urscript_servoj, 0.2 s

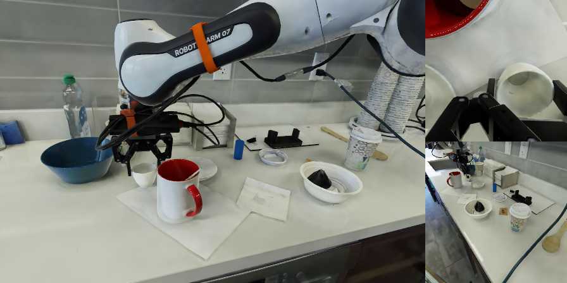R joints 10 55 18 -63 -18 116 55, 713 286 44, -1 0 -100, 41 91 -1, 64. Camera 217 506 395, 67 -60 -44, -64 -77 8
servoj([0.1829, 0.9678, 0.3221, -1.1081, -0.3119, 2.0298, 0.9575])
rq_move(62)

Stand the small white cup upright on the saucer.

servoj([0.1836, 0.9627, 0.3175, -1.1179, -0.3153, 2.0437, 0.9599])
rq_move(184)
